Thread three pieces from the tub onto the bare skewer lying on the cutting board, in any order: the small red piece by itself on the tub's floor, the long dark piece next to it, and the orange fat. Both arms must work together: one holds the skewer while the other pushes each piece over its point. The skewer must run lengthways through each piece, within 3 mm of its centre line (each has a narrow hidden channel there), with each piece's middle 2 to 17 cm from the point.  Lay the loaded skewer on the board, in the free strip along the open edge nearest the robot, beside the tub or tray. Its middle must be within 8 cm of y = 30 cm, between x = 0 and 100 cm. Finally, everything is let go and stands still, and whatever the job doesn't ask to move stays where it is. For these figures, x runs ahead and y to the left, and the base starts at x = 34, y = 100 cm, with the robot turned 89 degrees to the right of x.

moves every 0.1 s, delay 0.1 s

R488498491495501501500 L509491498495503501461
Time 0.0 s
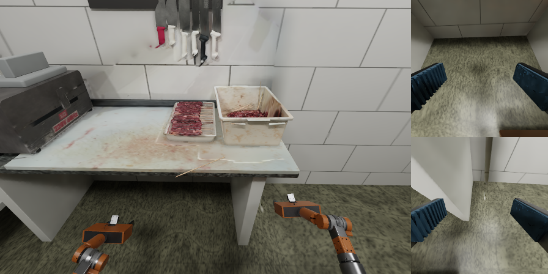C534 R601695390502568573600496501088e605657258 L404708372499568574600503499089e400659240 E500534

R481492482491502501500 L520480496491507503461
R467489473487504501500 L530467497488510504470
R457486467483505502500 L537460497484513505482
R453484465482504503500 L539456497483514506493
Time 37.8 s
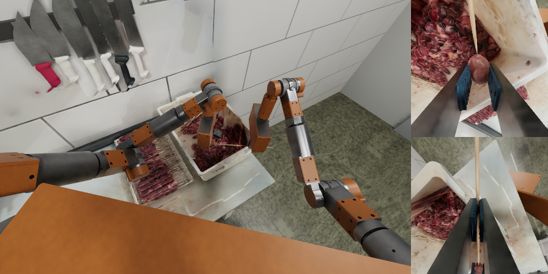C554 R546657353500600499492499400002e574619290 L500659357500600499481499402019e439618323 E512554

L504500499
L503499499
L503499500
L504500500
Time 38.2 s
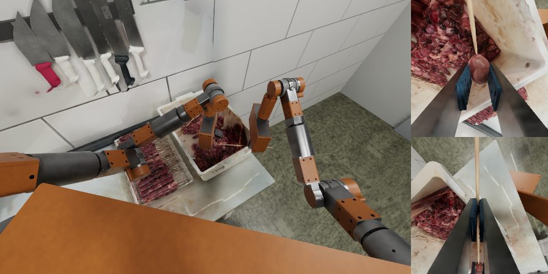C554 R546657353500600499492499400002e574619290 L501659357500600499481499402019e440618323 E512554

L503500500
L503499500
L504499499
L503499499
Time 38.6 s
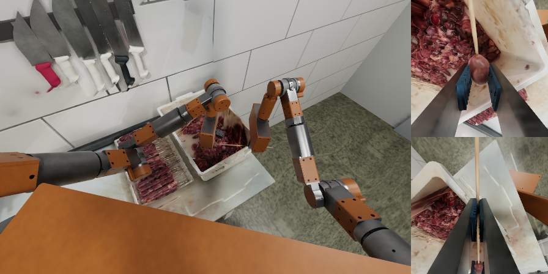C554 R546657353500600499492499400002e574619290 L503659357500600499481499402019e441617323 E512554

hold
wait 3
L505500500
L510500500
L516499499
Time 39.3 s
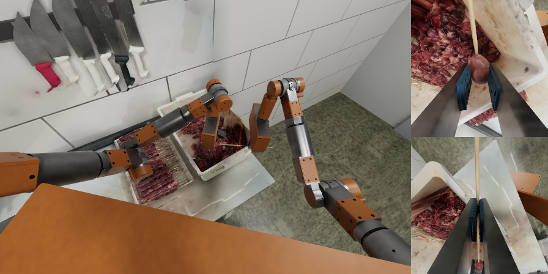C554 R546657353500600499492499400002e574619290 L505659357500600499481499402019e443617323 E512554

L519499498
L521499498
L521499498
L518499498
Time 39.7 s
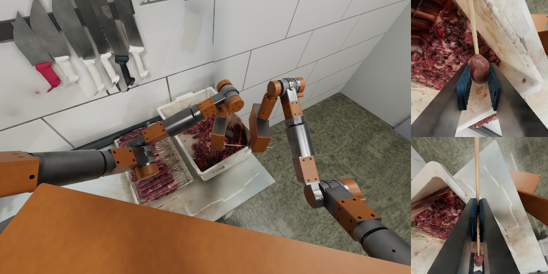C554 R546657353500600499492499400002e574619290 L513659356500600499481499402019e449613323 E512554

L515499498
L511499499
L508499499
L504500500
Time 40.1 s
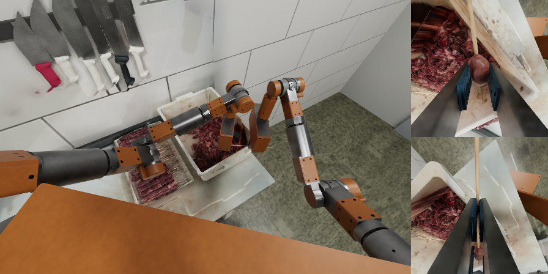C554 R546657353500600499492499400002e574619290 L519659355500600499481499402019e453611322 E512554

L501500500
hold
hold
L500499500500500500514
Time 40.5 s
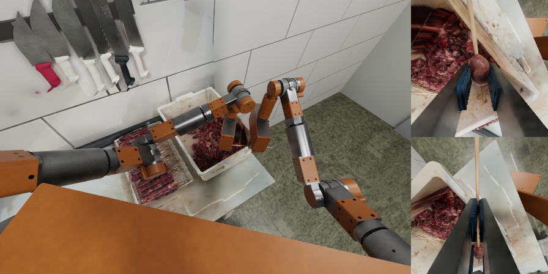C554 R546657353500600499492499400002e574619290 L519659355500600499481499402019e454610322 E512554

L500499500500500500509
hold
hold
hold
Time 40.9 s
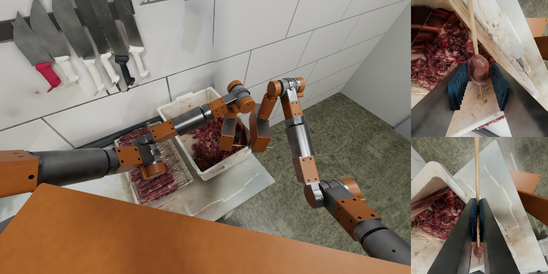C554 R546657353500600499492499400002e574619290 L519659355500600499481499402029e454610322 E512554

hold
L500490500
L499480500
L488482517
L475488534
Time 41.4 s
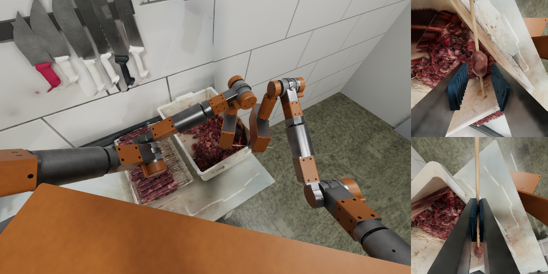C554 R546657353500600499492499400002e574619290 L519654356500600499480499402029e454608323 E512554

L468502541501491500500
L466516542501482500500
L466522540500479501500
L466522541500479501500
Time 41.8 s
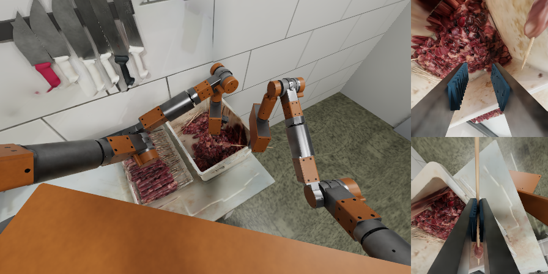C554 R546657353500600499492499400002e574619290 L506657373500600500498500400029e446606329 E512554

L466523541499479500500
L466523540500479500500
L468526538500479500500
L470528536500479500500
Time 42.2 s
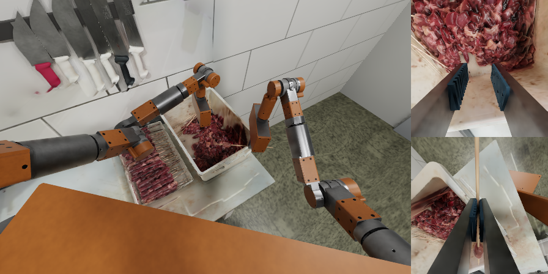C554 R546657353500600499492499400002e574619290 L492668391500600499530499405029e441605333 E512554

L480534522500489501500
L492537507
L498539501
L500541500
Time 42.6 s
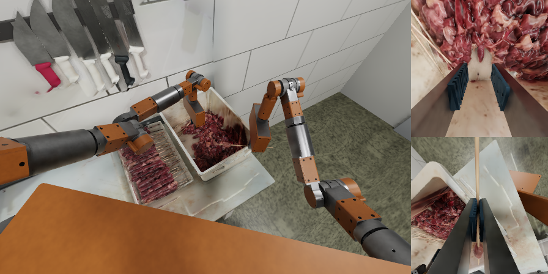C554 R546657353500600499492499400002e574619290 L484682400500600500543500410029e441601335 E512554

L500535500
L499530499
L501519500
L498512499
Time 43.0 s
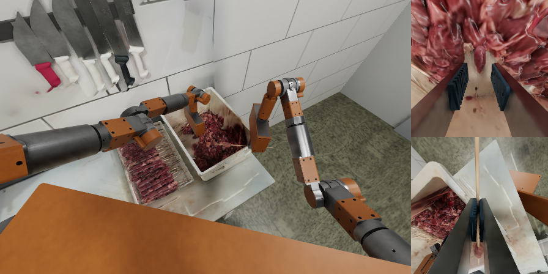C554 R546657353500600499492499400002e574620290 L484698399500600500543500410029e449595335 E512554

L501508501
L500504500
R500497500
R500496500
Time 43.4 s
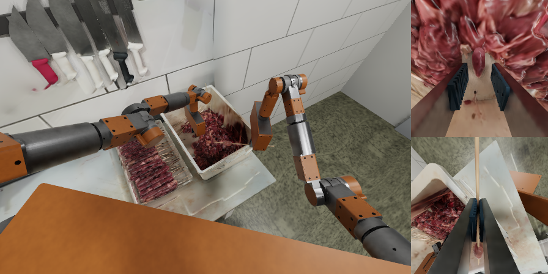C553 R549652355500600499493499400002e577615293 L486694400500600500545500410029e453589336 E512554

R499497499
hold
hold
hold
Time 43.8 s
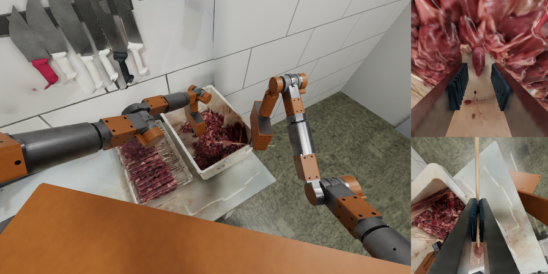C553 R549651355500600499493499400002e577615294 L486694400500600500544500410029e453589336 E512554

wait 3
L499502500500499500495
L498503500499499500495
L499503499
L499504500
L498504500
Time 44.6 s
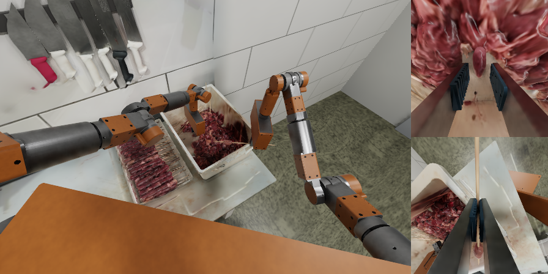C554 R546656349500600499492499400002e574621288 L484700395500600499544499410027e450596331 E512554

L498503500
L500503499
L500504500
L500505500
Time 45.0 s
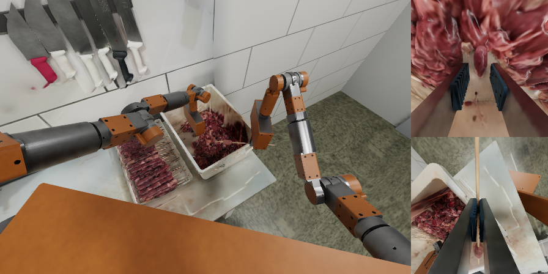C554 R546656349500600499492499400002e574621288 L484700395500600499544499410027e450596332 E512554

L500505500
L500505500
L500504500
L500504500
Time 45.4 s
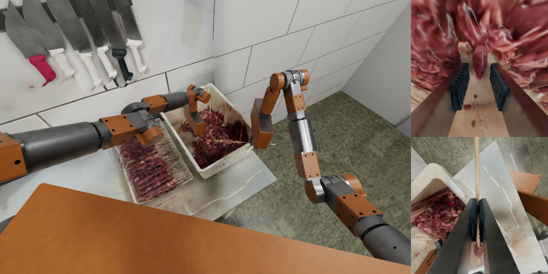C554 R546655349500600499492499400002e574621289 L484701395500600499544499410027e450596332 E512554

L500505500
L500505500
L500505501
L500505500
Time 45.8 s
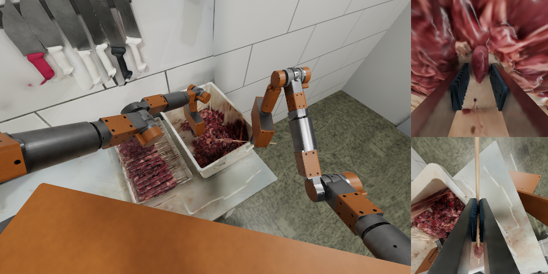C554 R546650351500600499491499400002e573617291 L484697397500600499543499410027e450592334 E512554

R500498500 L500505500
R500498500 L500502500
hold
hold
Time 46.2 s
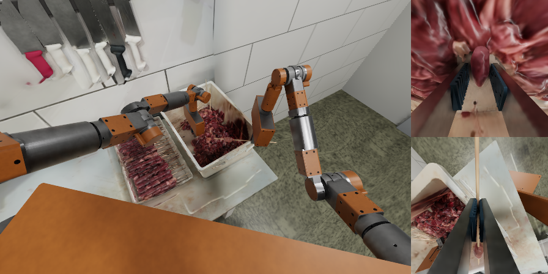C554 R550648352500600499492499400002e577615293 L487697398500600499544499410027e453591335 E512554

hold
hold
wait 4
L500501500500500500494
L500501500500500500494
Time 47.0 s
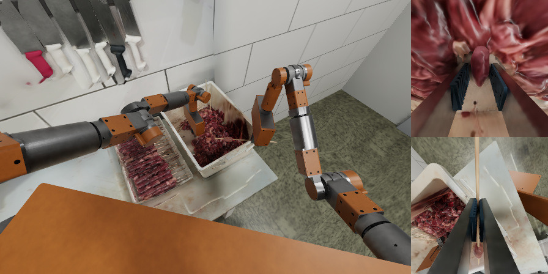C554 R550647352500600499492499400002e577615293 L487697398500600499544499410025e453591335 E512554

L500500500500500500488
L500500500500500500488
L500501500500500500490
L500500500500500500492
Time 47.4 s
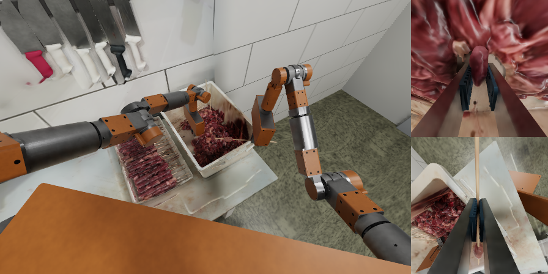C554 R550647352500600499492499400002e577615293 L487697398500600499544499410016e453591335 E512554

L500500500500500500495
L500501500500500500495
L500501500500500500504
hold
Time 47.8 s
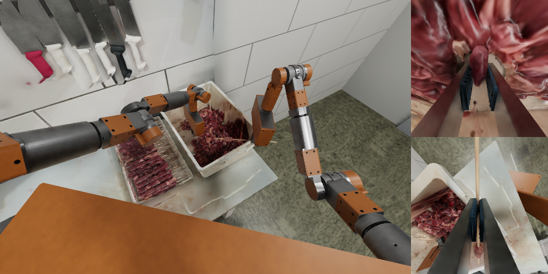C554 R550647352500600499492499400002e577615293 L487696398500600499544499410016e453591335 E512554

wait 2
L501485500
L501470500
R501498500 L501452501
L500465501e467532496
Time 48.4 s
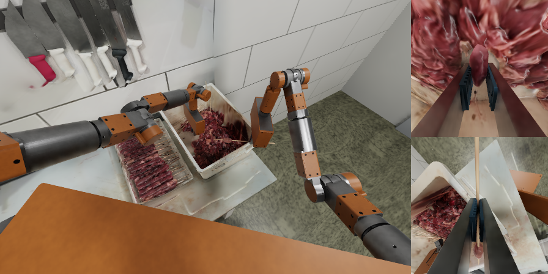C554 R546653349500600500492500400002e574620289 L485695395500600498544498410016e448596332 E512554

R500504500 L501460502e476520499
R500505500 L499447494
R500504500 L503439491
R500503500 L507452473501510499500
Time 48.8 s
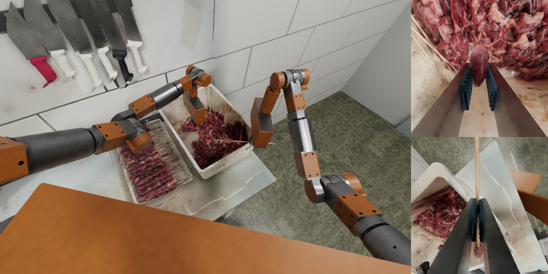C554 R546655349500600500492500400002e574620289 L484675394499600499544499410016e438606331 E512554

L508467454501520500500
L510478444501522499500
L512484441500521499500
L512486440500521499500
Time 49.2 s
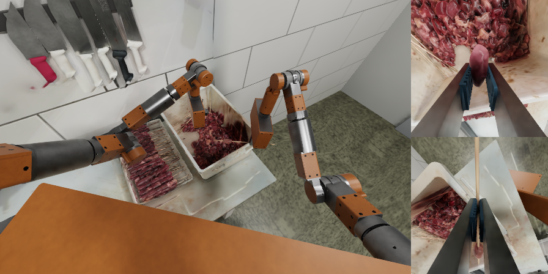C554 R546655349500600500492500400002e574621289 L488661374500600500519500402016e434615326 E512554

L512486440500521499500
L515492463500512499500
L518499486500504500500
L514500495
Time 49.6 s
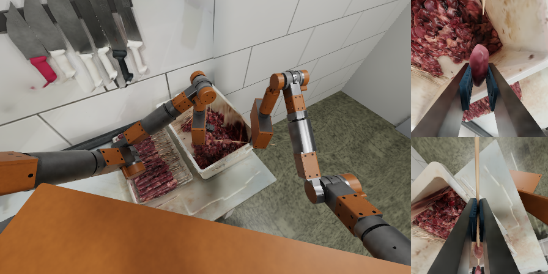C554 R546655349500600500492500400002e574621289 L493657354500600499496499400016e435622320 E512554

L509500498
L504500499
hold
hold
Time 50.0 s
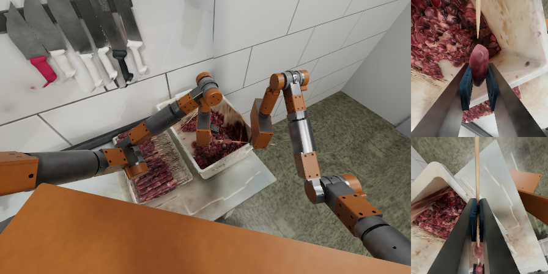C554 R546655349500600500492500400002e574621289 L497658353500600499495499400016e438622320 E512554

hold
L501500501
hold
L501500501
L501500501
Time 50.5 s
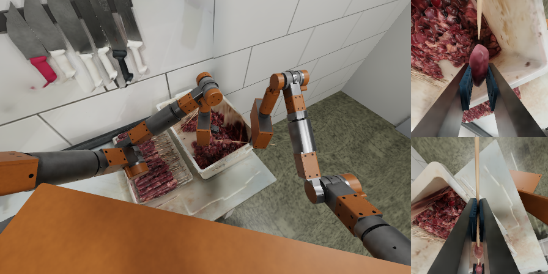C554 R546655349500600500492500400002e574621289 L497658353500600499495499400015e438621320 E512554

L502500501
L504500501
L503500500
L503500500
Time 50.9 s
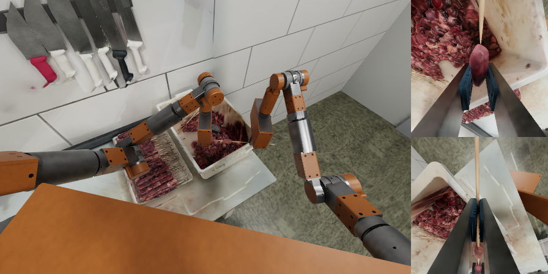C554 R546655349500600500492500400002e574621289 L498658353500600499495499400015e439621320 E512554

L504500500
L503499500
L503499500
L504500500
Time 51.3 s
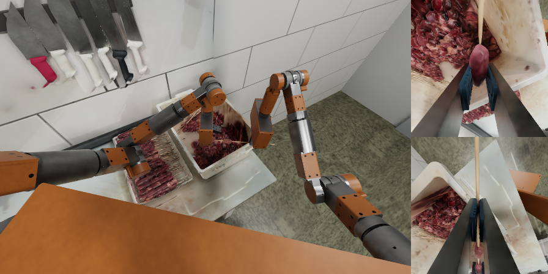C554 R546655349500600500492500400002e574621289 L499658353500600499495499400015e440621320 E512554

L503500500
L503499500
L504500500
L504500500
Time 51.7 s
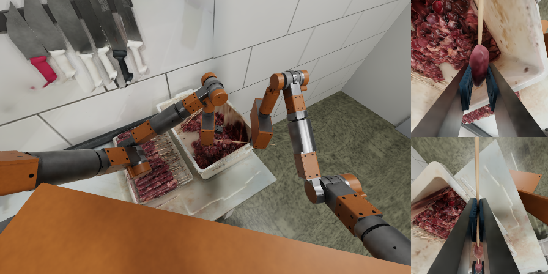C554 R546655349500600500492500400002e574621289 L500658353500600499495499400015e440620320 E512554

hold
hold
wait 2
L505499500
L510499499
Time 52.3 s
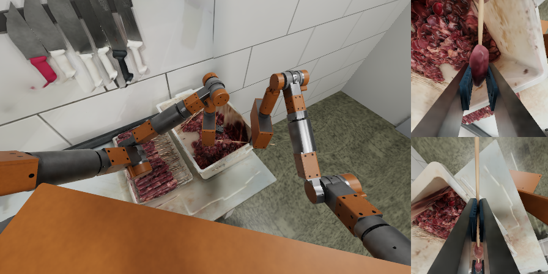C554 R546655349500600500492500400002e574621289 L501658353500600499495499400015e442620320 E512554

L517499499
L521500499
L522499498
L522499497
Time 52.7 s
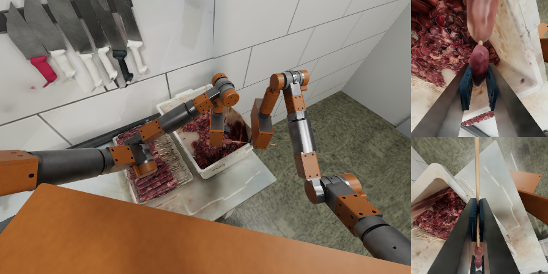C554 R546655349500600500491500400002e574621289 L509658353500600499495499400015e447617320 E512554

L520499498
L517499499
L512499499
L508499499
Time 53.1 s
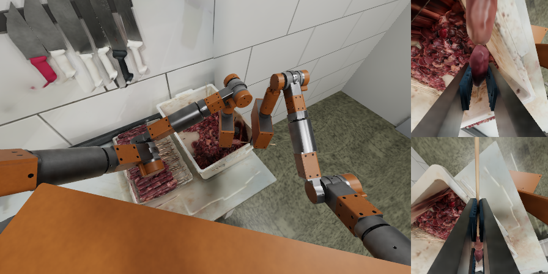C554 R546656349500600500491500400002e574621289 L517658352500600499495499400015e453613319 E512554

L504499499
hold
hold
hold
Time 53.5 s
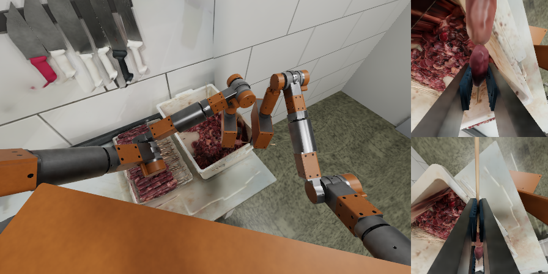C554 R546656349500600500491500400002e574621289 L518658352500600499495499400015e454612319 E512554

L500500500500500500525
L499500500500500500525
L500499500500500500517
L500500500500500500505
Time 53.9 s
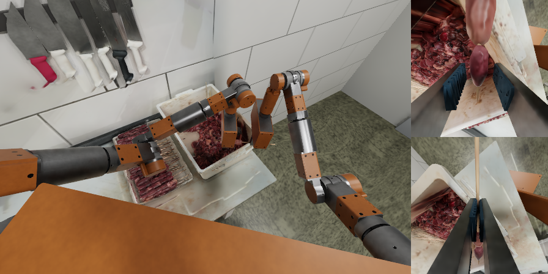C554 R546656349500600500491500400002e574621289 L518658352500600499495499400037e454612319 E512554

hold
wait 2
L500489501
L500479501
L488483518
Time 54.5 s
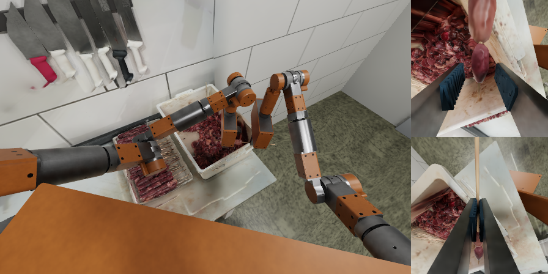C554 R546656349500600500491500400002e574621289 L518655352499600499495499400039e454611320 E512554

L476491535500499500500
L479499529500485500500
L489506516500473500500
L492511510500471500500
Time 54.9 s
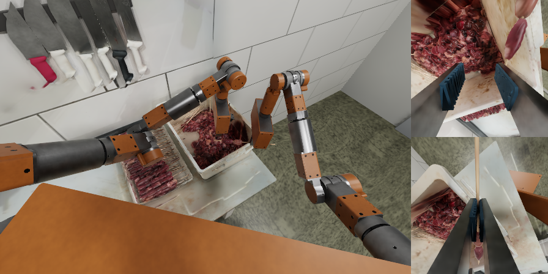C554 R546656349500600500491500400002e574621289 L511652363500600500511500401039e451608324 E512554

L493512509500471500500
L493513508500471500500
L493514508500471500500
L494514508499471500500
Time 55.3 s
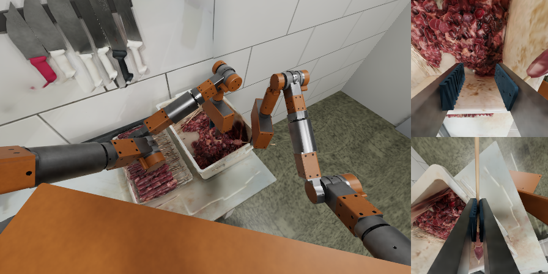C554 R546656349500600500491500400002e574621289 L508657367500600500553500415039e452611321 E512554

L493513509499471500500
L494513509500471500500
L494513508500471500500
L494514507500471500500
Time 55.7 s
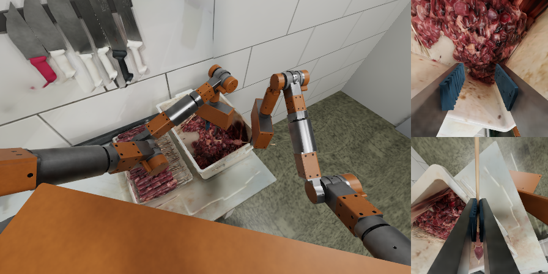C554 R546656349500600500491500400002e574621289 L505663371500600500585500448039e453613319 E512554

L494514507500471500500
L494518506499475500500e497503499
L495522506499479499500e495503500
L496531505500489500500
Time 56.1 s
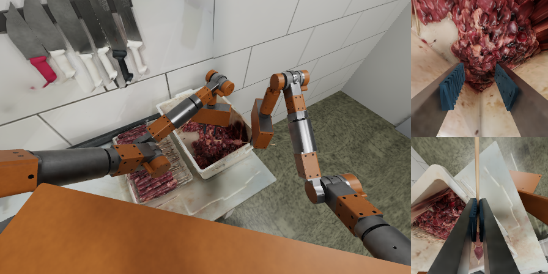C554 R546656349500600500491500400002e574621289 L503671374500600499599500487039e453615317 E512554

L499540501
L499537499
L498531499
L499522499
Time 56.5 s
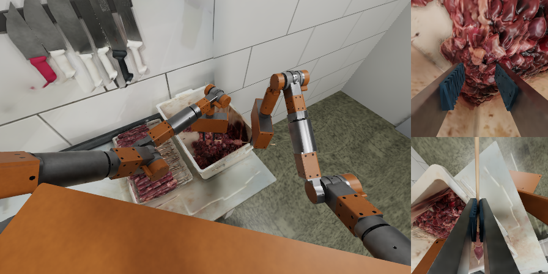C554 R546656349500600500491500400002e574621289 L502686375501600499600499493039e452617316 E512554

L500514500
L500507500
hold
hold
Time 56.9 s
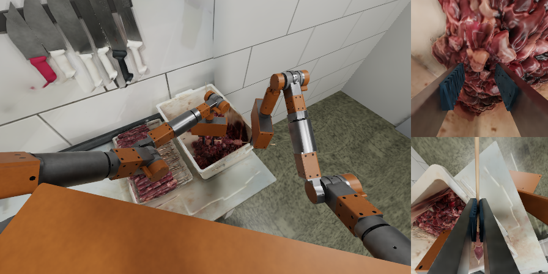C554 R546656349500600500491500400002e574621289 L502692375500600499600500493039e452618315 E512554

hold
L499501500
L499503500
L499504500
L499504501501501500500
L499503501
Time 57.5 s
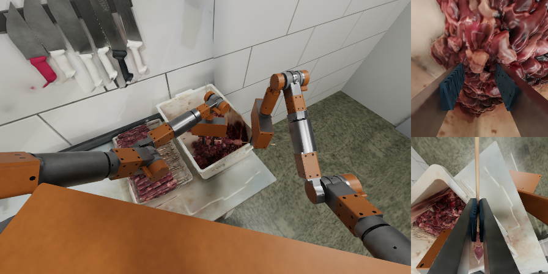C554 R546656349500600500491500400002e574621289 L502693375500600499600500493039e452618315 E512554

L499504499
L500502499
L500502500
L500504500
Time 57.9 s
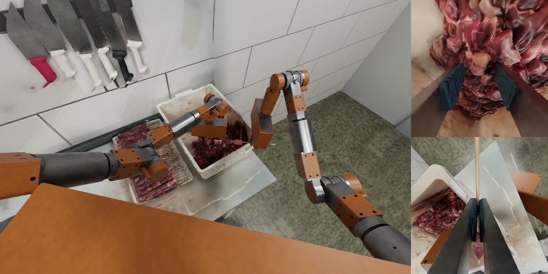C554 R546656349500600500491500400002e574621289 L502694375500600500600500492039e452618315 E512554

L500502500
L500502500e496498504
L500503500e496498504
L499502501
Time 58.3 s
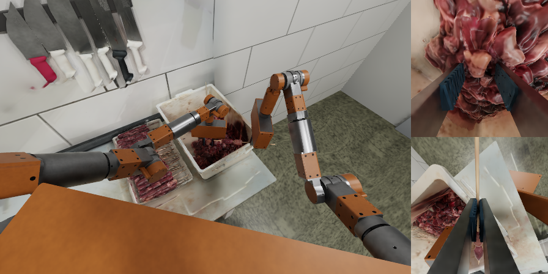C554 R546656349500600500491500400002e574621289 L502696375500600500600500492039e451618315 E512554

L500502500
L500503500
L500502500
L500502500
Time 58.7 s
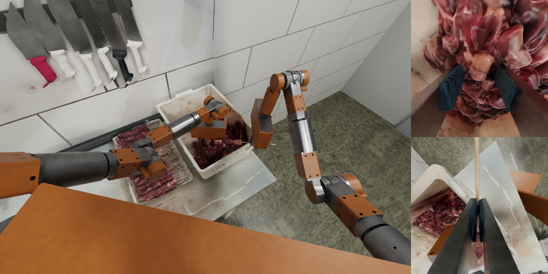C554 R546656349500600500491500400002e574621289 L501698375500600500600500492039e451618316 E512554

L500503500
L500502500
hold
hold
